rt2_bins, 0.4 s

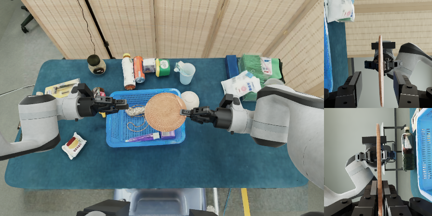R 454 -69 250, 7 100 -4, -1 -4 -100, 5. L 467 168 246, 18 -98 -3, -2 -3 100, 36. Camera 228 -14 834, 38 5 -92, 10 -99 -1

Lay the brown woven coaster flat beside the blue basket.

0 121 90 143 97 130 129 255 145 100 140 173 113 101 121
